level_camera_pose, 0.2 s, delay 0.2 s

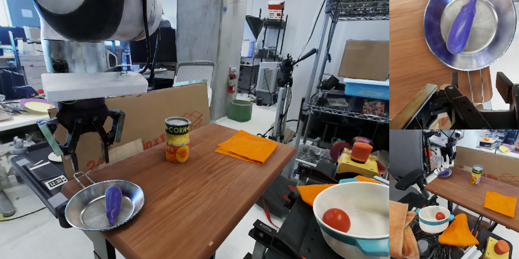R -190 219 365, -1 100 0, -77 -1 -64, 51. Camera 303, 2 36 93, 100 -5 0
R452555341499600500423499436051

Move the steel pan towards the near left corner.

R447557345500600500430500429051
